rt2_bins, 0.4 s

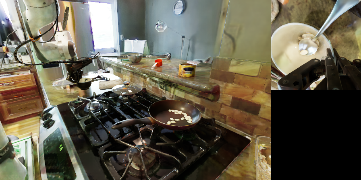R 377 462 77, 15 19 -97, -85 -47 -22, 6. Camera 176 -518 395, 52 77 -37, 82 -57 -2

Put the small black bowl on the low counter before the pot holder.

0 128 128 121 128 128 128 254
